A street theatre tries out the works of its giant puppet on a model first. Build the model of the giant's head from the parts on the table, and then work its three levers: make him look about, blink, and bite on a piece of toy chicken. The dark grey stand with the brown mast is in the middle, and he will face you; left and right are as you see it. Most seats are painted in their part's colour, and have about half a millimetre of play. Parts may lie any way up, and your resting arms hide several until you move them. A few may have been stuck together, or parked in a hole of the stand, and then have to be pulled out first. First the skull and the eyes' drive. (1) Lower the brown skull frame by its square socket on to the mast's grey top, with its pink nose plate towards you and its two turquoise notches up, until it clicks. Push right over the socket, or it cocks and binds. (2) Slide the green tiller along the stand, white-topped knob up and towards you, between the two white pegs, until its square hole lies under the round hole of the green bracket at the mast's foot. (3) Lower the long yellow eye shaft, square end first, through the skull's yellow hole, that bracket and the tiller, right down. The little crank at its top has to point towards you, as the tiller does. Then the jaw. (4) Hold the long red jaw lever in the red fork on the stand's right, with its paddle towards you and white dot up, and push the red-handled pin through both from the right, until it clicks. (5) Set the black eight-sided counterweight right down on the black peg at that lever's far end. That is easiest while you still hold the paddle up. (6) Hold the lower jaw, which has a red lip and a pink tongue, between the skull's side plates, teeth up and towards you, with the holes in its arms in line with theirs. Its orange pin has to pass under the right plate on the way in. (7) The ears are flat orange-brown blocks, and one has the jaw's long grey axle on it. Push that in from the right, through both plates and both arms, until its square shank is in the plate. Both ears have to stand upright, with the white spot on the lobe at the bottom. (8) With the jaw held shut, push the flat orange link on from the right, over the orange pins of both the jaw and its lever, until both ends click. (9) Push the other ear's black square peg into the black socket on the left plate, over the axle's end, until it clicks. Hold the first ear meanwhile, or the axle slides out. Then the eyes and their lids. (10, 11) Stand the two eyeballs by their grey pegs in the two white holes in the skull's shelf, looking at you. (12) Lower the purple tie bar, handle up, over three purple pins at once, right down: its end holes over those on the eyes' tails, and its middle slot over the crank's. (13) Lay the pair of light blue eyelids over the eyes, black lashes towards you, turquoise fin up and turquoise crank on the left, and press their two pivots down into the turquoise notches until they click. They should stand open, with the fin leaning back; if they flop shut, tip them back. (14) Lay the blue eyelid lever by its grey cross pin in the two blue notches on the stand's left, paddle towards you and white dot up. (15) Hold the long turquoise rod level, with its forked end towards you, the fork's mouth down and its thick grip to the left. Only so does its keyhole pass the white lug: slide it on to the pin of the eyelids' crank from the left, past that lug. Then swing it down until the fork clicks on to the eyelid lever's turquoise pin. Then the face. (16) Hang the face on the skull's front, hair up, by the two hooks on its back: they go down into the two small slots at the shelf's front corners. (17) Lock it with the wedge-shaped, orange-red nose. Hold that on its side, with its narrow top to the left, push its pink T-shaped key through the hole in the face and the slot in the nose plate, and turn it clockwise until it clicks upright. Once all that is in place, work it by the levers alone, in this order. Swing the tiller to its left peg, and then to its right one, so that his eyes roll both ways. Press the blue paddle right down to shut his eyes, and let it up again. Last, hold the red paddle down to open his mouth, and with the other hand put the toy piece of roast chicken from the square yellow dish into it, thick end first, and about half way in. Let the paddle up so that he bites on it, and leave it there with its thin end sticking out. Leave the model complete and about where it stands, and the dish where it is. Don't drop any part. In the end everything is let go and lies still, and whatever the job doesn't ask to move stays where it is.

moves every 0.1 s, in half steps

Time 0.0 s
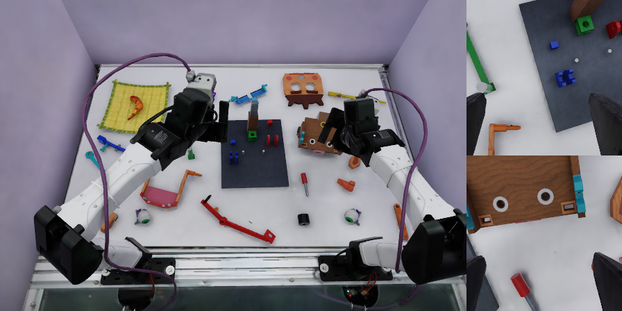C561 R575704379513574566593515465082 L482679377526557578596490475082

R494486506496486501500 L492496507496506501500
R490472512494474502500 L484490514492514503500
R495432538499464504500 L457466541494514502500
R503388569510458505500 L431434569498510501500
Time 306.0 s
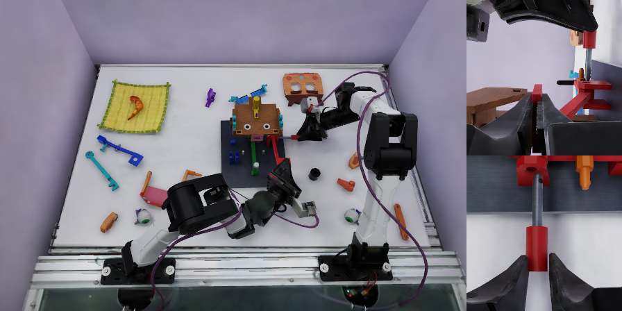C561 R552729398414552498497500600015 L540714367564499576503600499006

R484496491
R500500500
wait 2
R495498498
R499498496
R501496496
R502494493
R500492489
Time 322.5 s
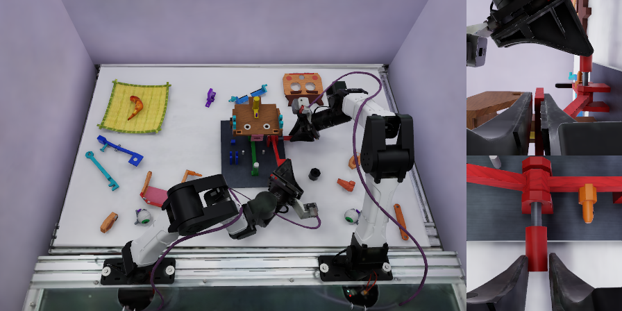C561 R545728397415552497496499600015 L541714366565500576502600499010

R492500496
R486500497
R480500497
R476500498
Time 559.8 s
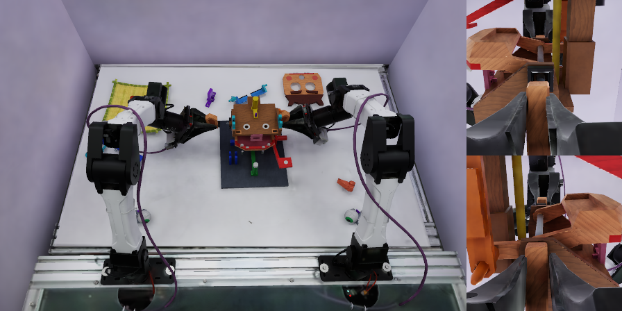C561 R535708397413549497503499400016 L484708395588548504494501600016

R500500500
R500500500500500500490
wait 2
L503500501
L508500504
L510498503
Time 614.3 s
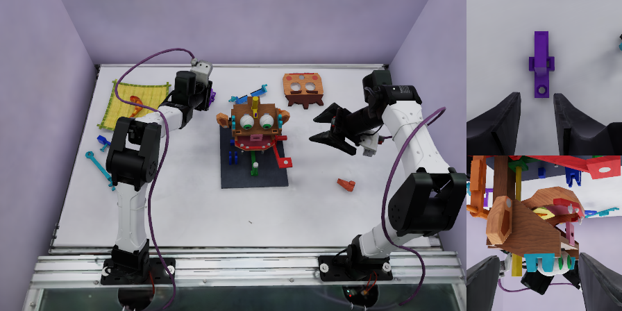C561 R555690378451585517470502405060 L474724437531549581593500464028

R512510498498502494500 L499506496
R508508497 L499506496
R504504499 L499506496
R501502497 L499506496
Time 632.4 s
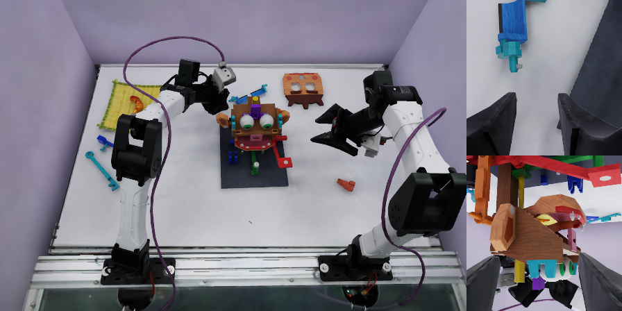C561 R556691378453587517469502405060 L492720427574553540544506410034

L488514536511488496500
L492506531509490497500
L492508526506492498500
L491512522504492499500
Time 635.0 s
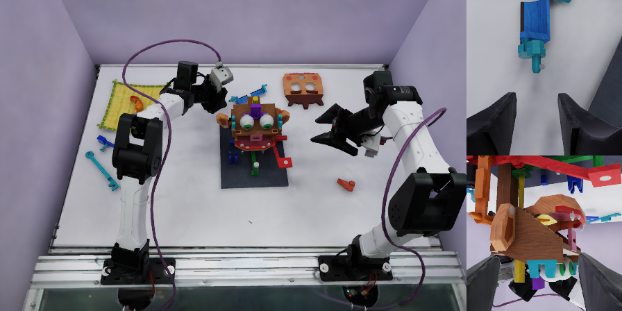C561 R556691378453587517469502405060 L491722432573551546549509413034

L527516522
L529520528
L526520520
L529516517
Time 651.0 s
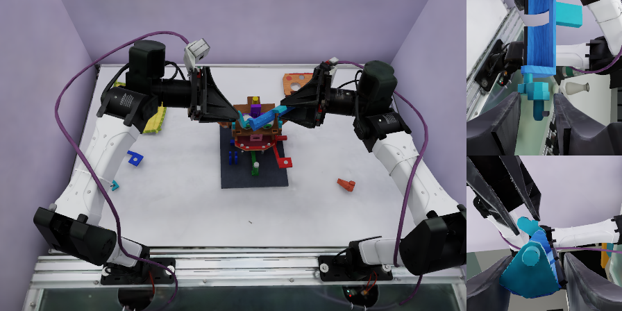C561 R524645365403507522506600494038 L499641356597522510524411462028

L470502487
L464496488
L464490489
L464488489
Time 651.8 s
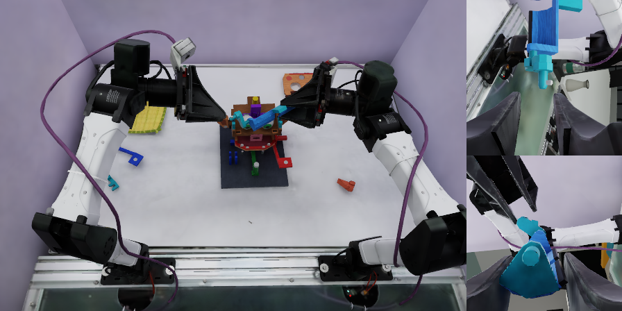C561 R524645365403507522506600494038 L492640356597523510525410463028

L474492492500502500500
L478490493
L485494493
L489500493
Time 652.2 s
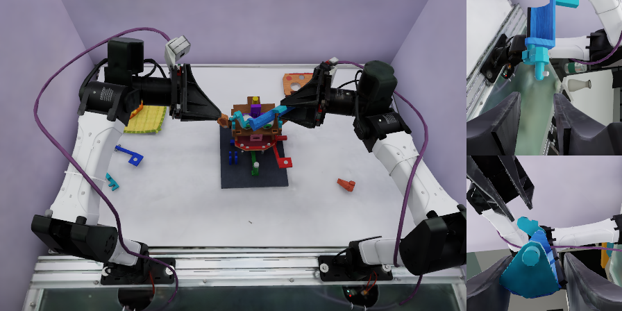C561 R524645365403507522506600494038 L489638355597523511526411462028

L492502494
L492500496
L492498496
L493498498
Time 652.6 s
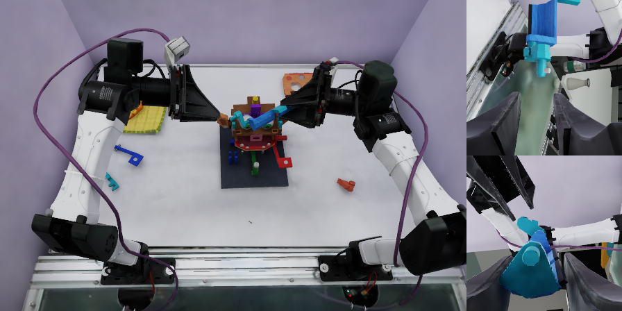C561 R524645365403507522506600494038 L489639355597523510525411463028

L497498497
hold
hold
hold
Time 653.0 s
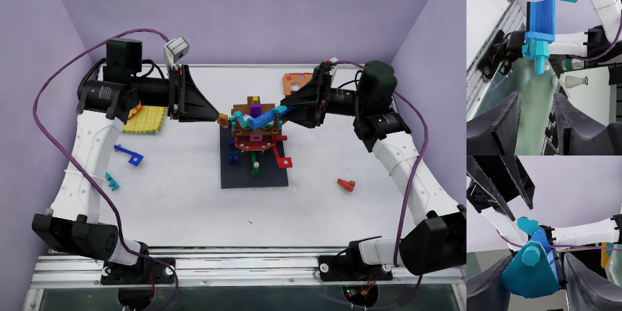C561 R524645365403507522506600494038 L488639355597523509525410463028

hold
hold
R520500495479500495490 L507512525483480512540
R540502488461502491490 L514522550466460525540
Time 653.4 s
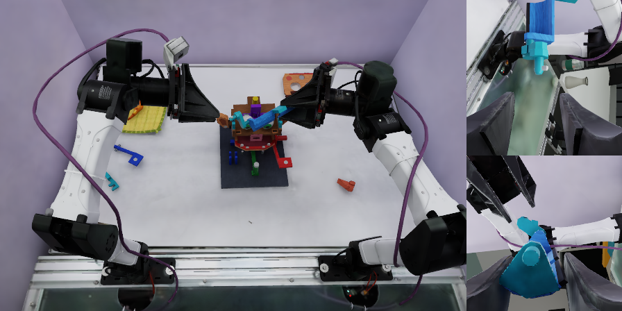C561 R524646365403509522507599490038 L488638356596524511527410465051

R561482491447508489490 L528526577457442535540
R575456495445514490490 L537532591452430538517
R566452523437520491490 L536546600451418537512
R553466547429522491490 L525560606453406536500
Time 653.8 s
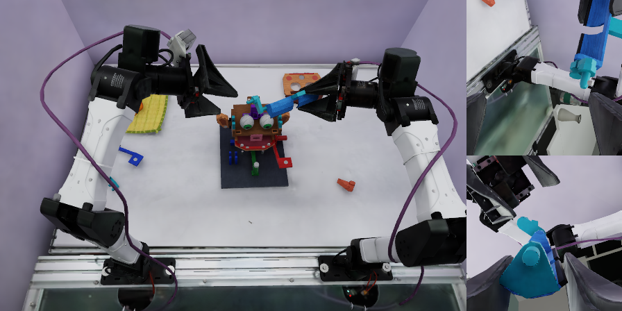C561 R535638368406519529509594466038 L495641366586542528546412491081

R531508587415524488490 L507586597457400535500
R516544615405526483490 L496604591461398533500
R507578627401528478490 L481614573470402530500
R505600621399530474490 L472624563476406528500
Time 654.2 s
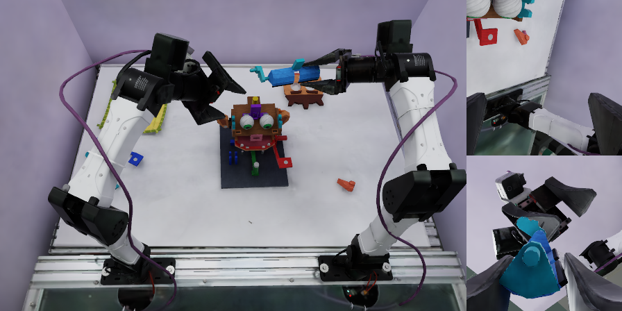C561 R537644389412537529509573432038 L497657375562564546557424529081

R503614614410532473490 L468596548487422522500
R499616611422534471490 L469556539499436515500
R469608562436528474490 L475516530508456506500
R441600519444522475490 L483498523511470502500
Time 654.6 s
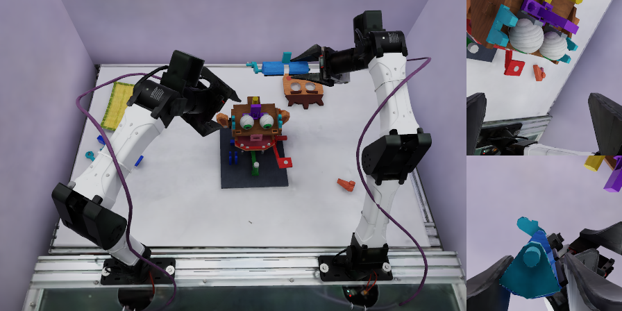C561 R536663408422558523506544410038 L494668378543573553555432548081

R430574459455516482490 L487492517511480500500
R430540434473512489490 L492494513511484500500
R448516421488512491490 L495496510508488499500
R462490422501512496490 L494496508508488499500
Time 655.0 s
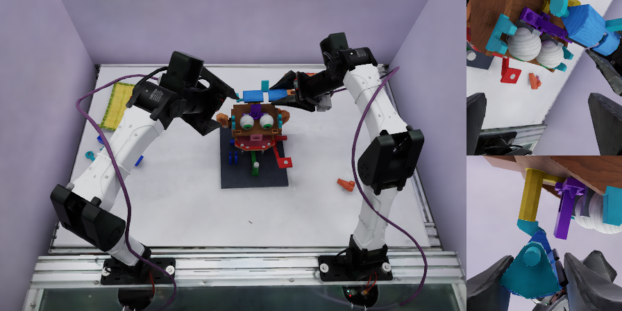C561 R525678397428569510506521402038 L493668380541571557553431549081

R471482436508510499490 L496496506506492500500
R475490449507508502490 L498496505506494500500
R479502461504506501490 L499498504
R485506465502506499490
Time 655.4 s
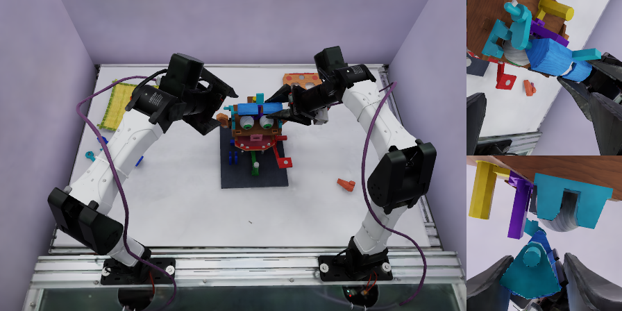C561 R521680388429570512504521402038 L493667380539569560551429549081

R492496477504506501490
R495486485504504501490
R499486492 L499504498
R498484494 L501504497
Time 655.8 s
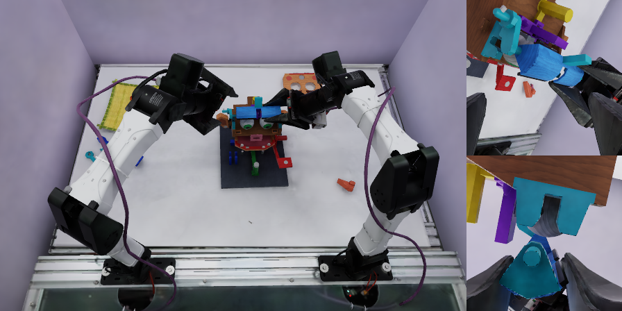C561 R520680386429570513503522403038 L493667381539569561551429549081

R500484494 L501504497
R500484494
R500484494
R500484494
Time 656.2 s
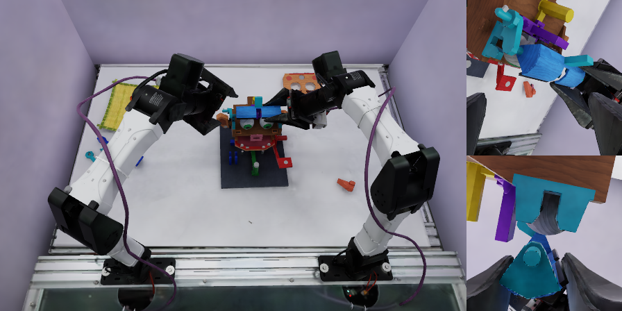C561 R520680386430570514503522403038 L493667381539569561551429549081

R501488496
R499494498
hold
hold
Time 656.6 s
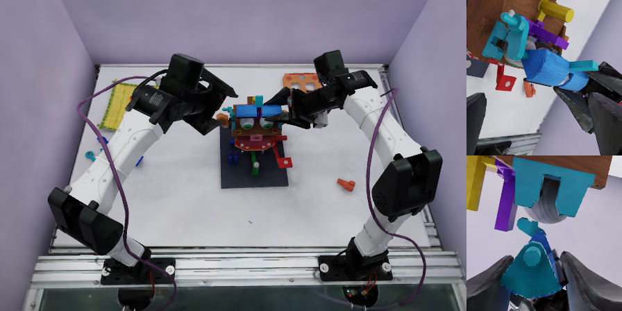C561 R520678385430569515502524403038 L493667381539569561551429549081

hold
R498504501
R498506501502500499490
R498510501
R498512501
R501514502
R501512502
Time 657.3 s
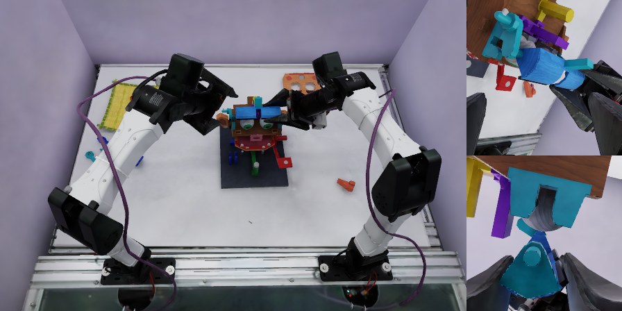C561 R520680385430569515503523403038 L493667380539569561551429549081

R500512500
R500512500
R500508500
hold
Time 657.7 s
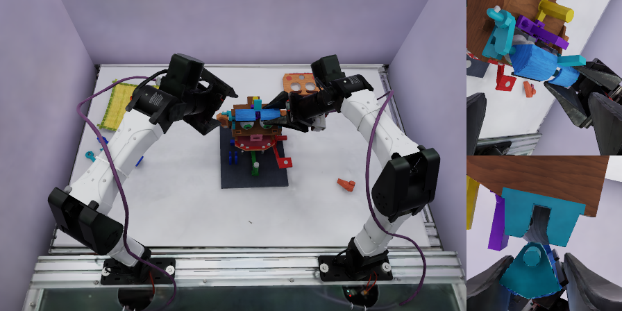C561 R520682385430570514503523403038 L493667380539569561551429549081

hold
R502496499
hold
hold
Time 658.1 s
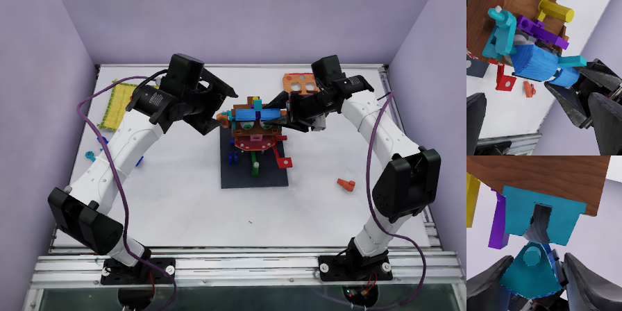C561 R520682385430569515503524403038 L493667380539569561551429549081

hold
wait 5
R499504503
R499506504502498499490
R499508504
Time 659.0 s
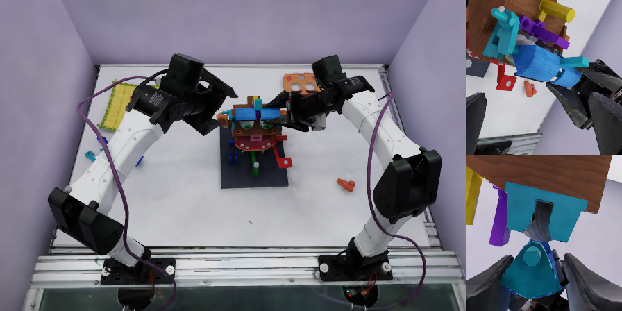C561 R520681385430569516502525403038 L493667380539569561551429549081

R499512504
R499516503
R501518502
R501518502
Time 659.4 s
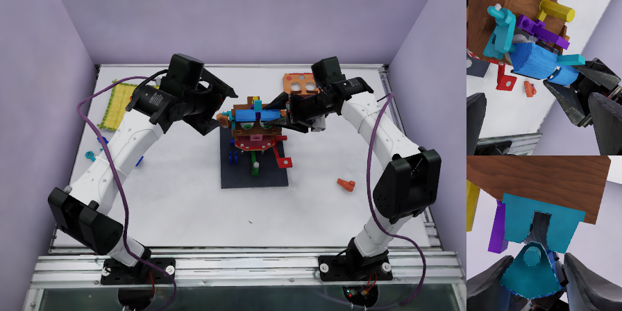C561 R520683385430569516502524403038 L493667380539569561551429549081

R499516503
R499514504
R499512504
R499512504
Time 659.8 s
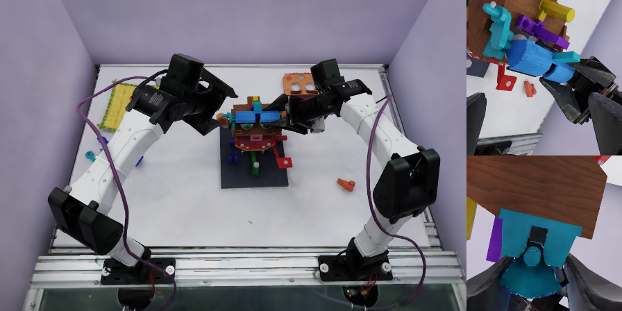C561 R520685385430569516502525403038 L493667380539569561551429549081

R501514502
R501516502
R503518501499500498490
R500500500500500500490
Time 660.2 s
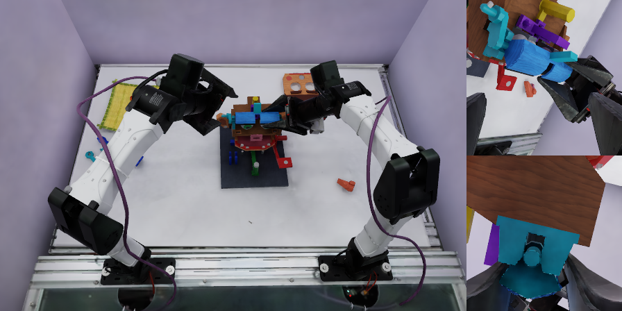C561 R520685385429569516502525403038 L493667380539569561551429549081

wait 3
R500504500
R500508500
R500512500
R500514500499500498490
R500514500
R500514500
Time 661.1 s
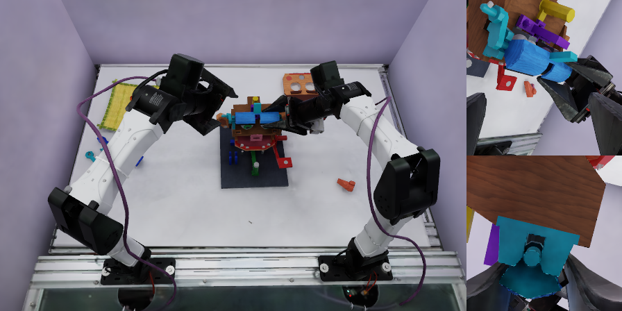C561 R520686385429569516502526403038 L493667380539569561551429549081

R500514500
R500514500
R502514499
R502512499
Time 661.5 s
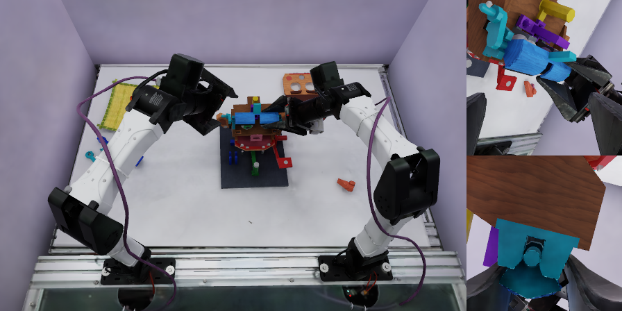C561 R520686385429568516503526403038 L493667380539569561551429549081

R502512499
R502510499
R502510499
R500500500500500500490
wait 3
R508522497493502492490
R515542495486502484490
R522562490481504477490
R529582485475506471490
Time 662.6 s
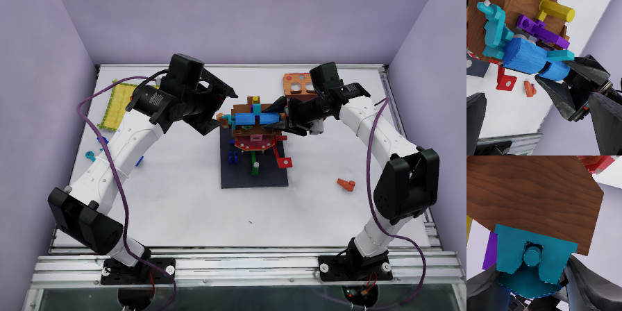C561 R520687385430569516503525403038 L493667380539569560551429549081

R531586485474506469490
R532590482472506470490
R532590482472506470490
R532590482472506470490
R523566487479504478490
R514542493487502488490
R506518498492500496490
R498494501499498504490
R498494501
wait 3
R500498500498498501514
R500498500498498501511
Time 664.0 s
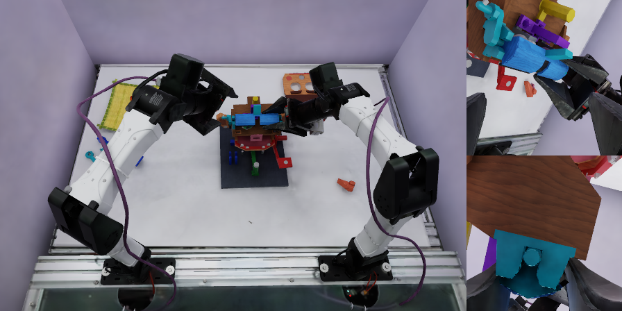C561 R520687385430570516503525403038 L493667380539569560551429549081

R500498500498500501510
R498496501
R498494501
R498494501
R499494503
R498494501
R498494501
R498494501
R501494502
R500494500
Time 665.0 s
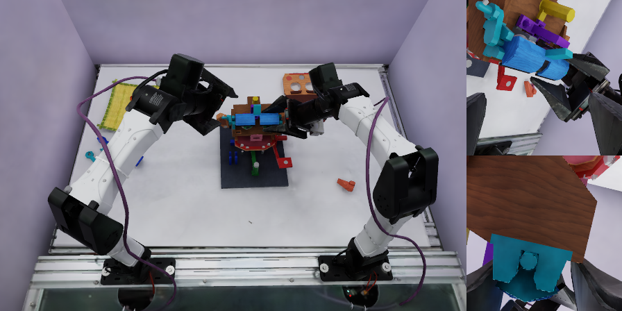C561 R520688385431570515503524403048 L493667380539569560551429549081

R498494501
R498494501
R499494503
R499496503
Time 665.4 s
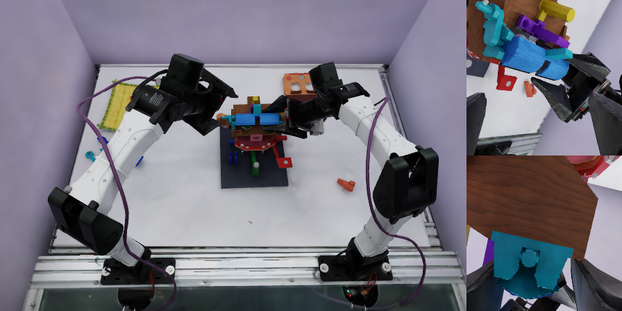C561 R520687385430570516503524403048 L493667380539569560551429549081

hold
hold
hold
R504498499 L481520507494498508460
R507496495 L462540512491496516460
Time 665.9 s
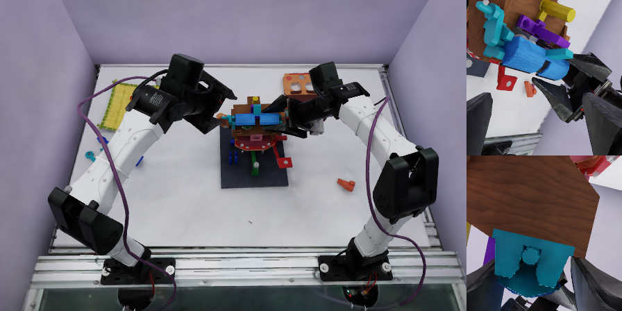C561 R520687385430570516503524403048 L493668380539570560552430549057

R509494495 L427568528482488526460
R510490492 L398588541475484532483
R512488492 L372602546469478537487
R514486493499498498500 L361604544467478537500
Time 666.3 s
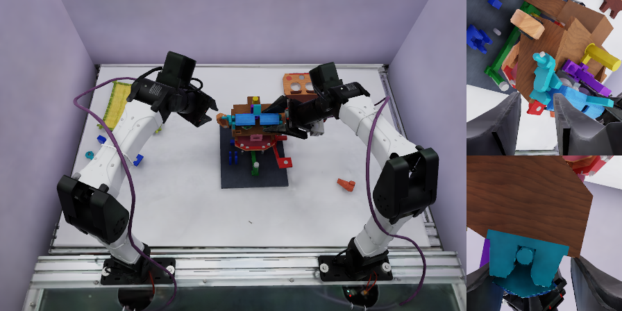C561 R520687384430570514503523403048 L480681386525581552555444561027

R519482487 L357596532467480537500
R521480482499496498500 L354586525468482535500
R538476480497500497500 L350578520468486530500
R553460481496502495500 L349572516468486529500
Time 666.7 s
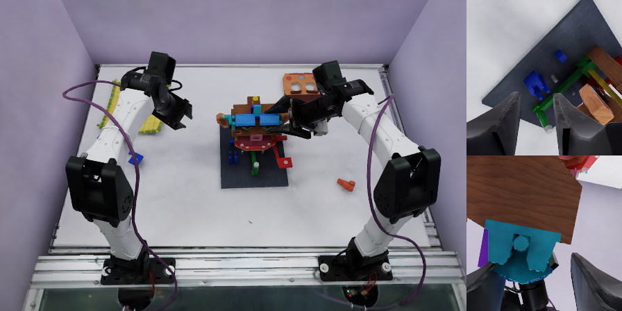C561 R523686383431571513503520402048 L460697391508592537555465575027

R577458483494514489500 L347568512470488523500
R591464482490522484500 L348562510471490521500
R612494475482534479500 L348560503473492518500
R629518475475544473500 L348560502474494516500
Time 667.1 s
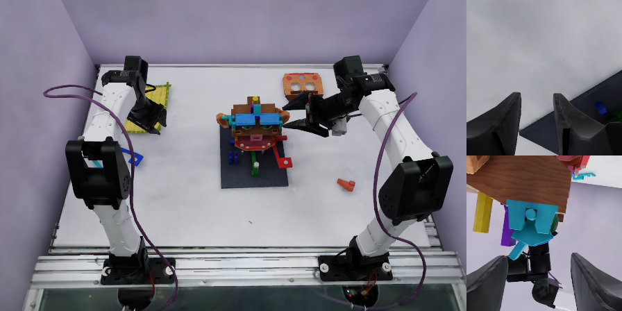C561 R533682384435574515495516401048 L441709393500597523552480583027

R628540473473546472500 L347562495474494511500
R622564467466546472500 L347562489476492509500
R591570463468536475500 L358554483479492506500
R569564467472528480500 L371548478480492503500
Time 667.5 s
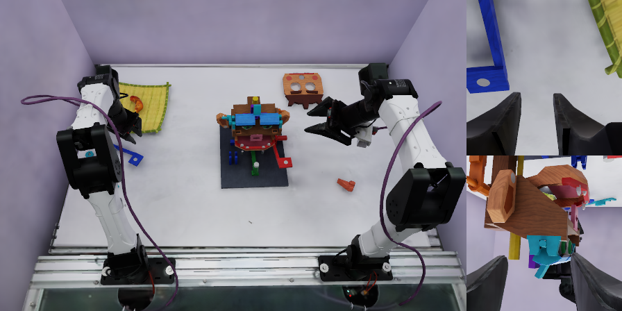C561 R551686382446582519477507403048 L419722392497599510547493588027

R544542474482518485500 L401530480486496503500
R528526477488512490500 L426516482490498501500
R518514479493508492500 L455500488494500502500
R514512480494506494500 L473490495
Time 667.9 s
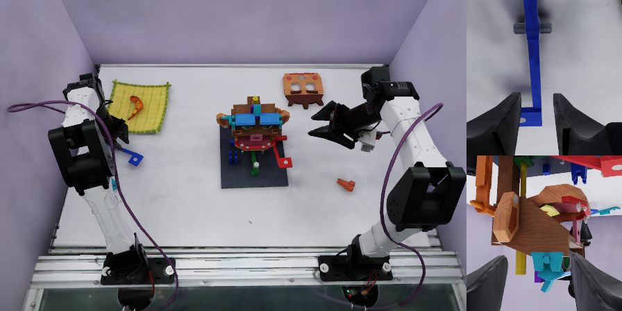C561 R554690381450585518472503404048 L408728389497600503545499589027

R514512480494506494500 L483486500
R514512480494506494500 L483484500
R513510483494506494500 L485486499
R509506490496504495500 L485488499
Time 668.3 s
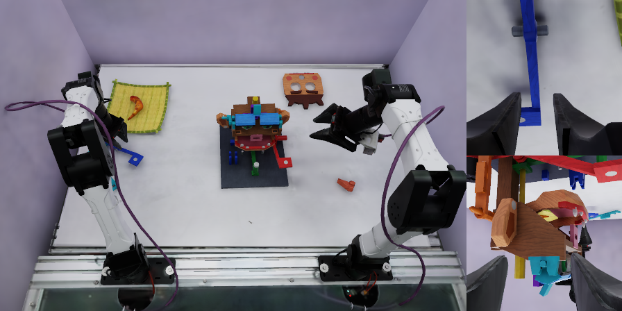C561 R555690380452586517470503405048 L407727390497600504546498589027

R504504494 L489494493
R501506497 L494498494
R500504500 L498502494
hold
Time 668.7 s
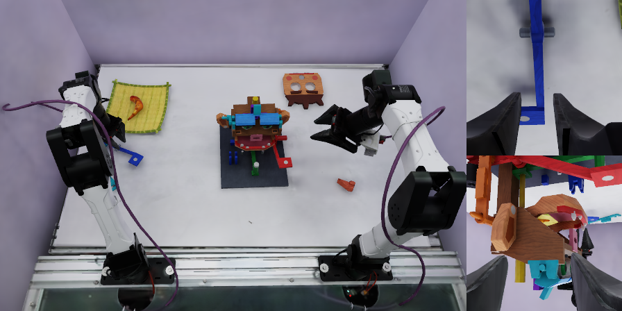C561 R556691379453587517470502405048 L406726389496600503545499589027

hold
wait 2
L498516505503498501500
L495530510
L496542506
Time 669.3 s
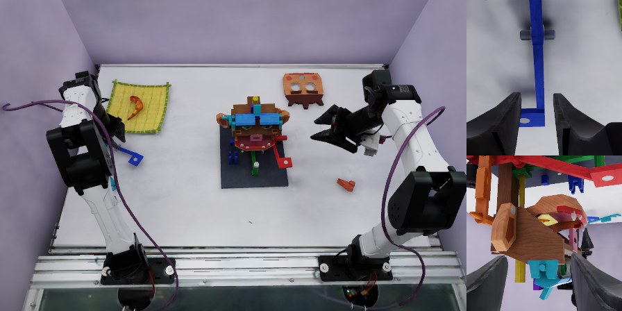C561 R556691379453587517470502405048 L405726389496600503545499589027

L497550503
L499544498
L501540496
L499536498
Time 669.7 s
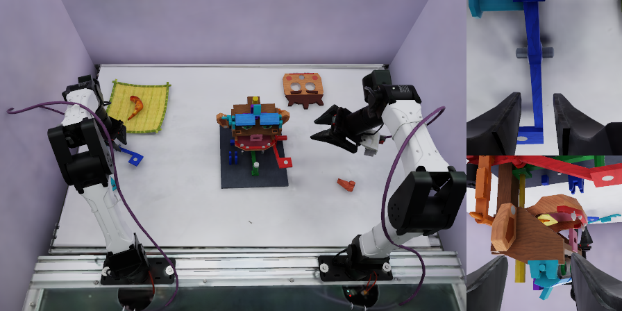C561 R556691379453587517470502405048 L405732390495600503545499589027

L499536496
L499532496
L500530494
L501532491
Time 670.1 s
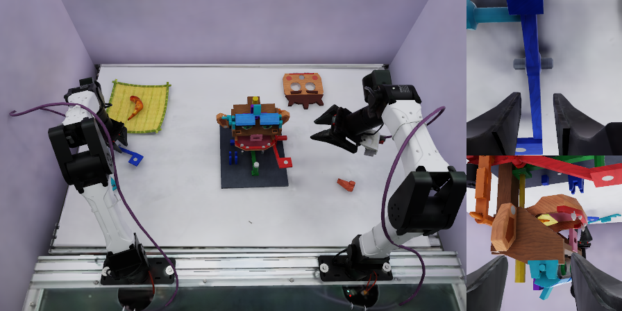C561 R556691379453587517470502405048 L405734390495600504545499589027

L500534489497498499500
L501530491
L500522494
L500518494
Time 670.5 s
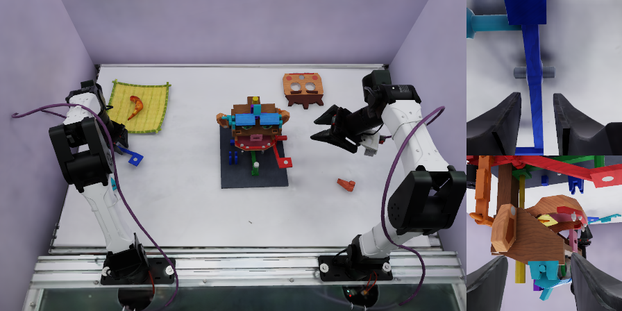C561 R556691379453587517470502405048 L405736390496600503545499589027

L500516494
L501514491
L501514491
L501512491
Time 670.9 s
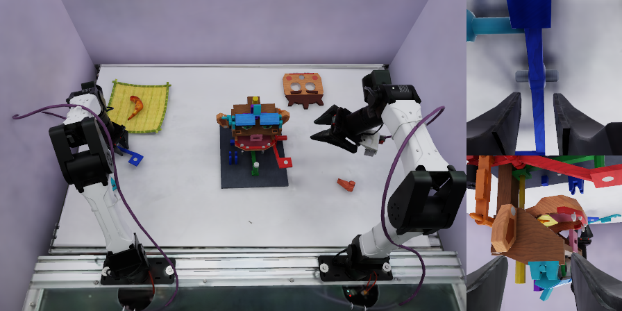C561 R556691379453587517470502405048 L405738389496600502545500589027

L501508496
hold
hold
hold
